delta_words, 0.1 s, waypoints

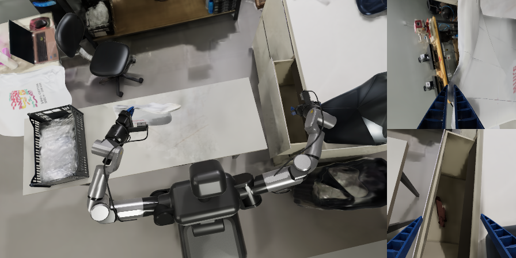R 591 1352 516, 3 82 58, 94 -22 27, 100. L -364 1124 421, 21 46 86, -6 89 -46, 10. Camera 1570, -4 96 27, 100 4 0

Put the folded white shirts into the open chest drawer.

R right 1 near 1 tipaway 0 open 1 L right 30 up 40 away 40 tipaway 4 cw 3 tipright 1 close 10
